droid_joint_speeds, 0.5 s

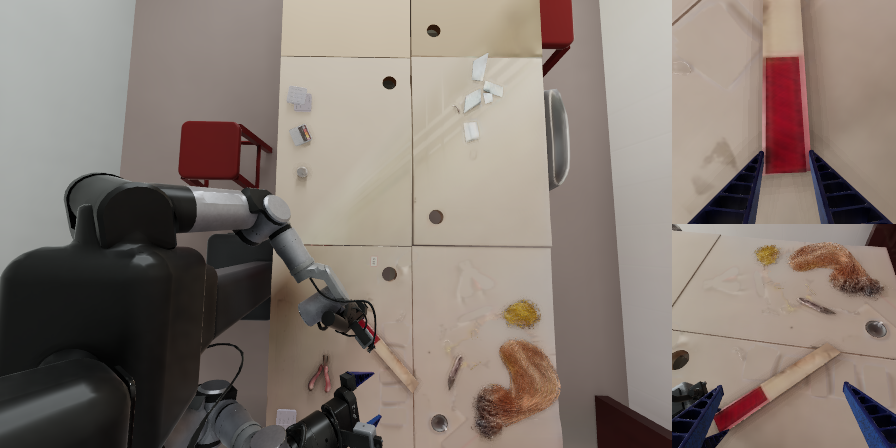R joints -11 -8 -6 -137 -15 87 -94, 442 -212 236, 80 14 -59, 18 -98 1, 103. L joints -41 12 -48 -78 24 55 80, 416 -92 22, 40 -44 -80, -74 -67 0, 41. Camera 339 168 914, 0 8 -100, 100 2 0

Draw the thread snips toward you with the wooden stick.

[0.00, 0.00, 0.00, 0.00, 0.00, 0.00, 0.00, 0.00, -0.01, -0.04, 0.00, 0.08, -0.05, -0.02, -0.06, 0.46]
